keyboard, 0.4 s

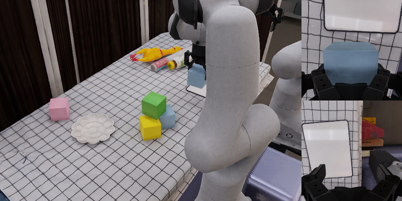R 470 523 1171, -1 100 0, 78 0 -63, 85. L 206 688 1058, 1 100 0, 85 -1 -53, 65. Camera 840, 0 62 79, 100 0 0

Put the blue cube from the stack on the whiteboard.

R> d44 r4 w17 L> d38 f31 w32 e1 x40
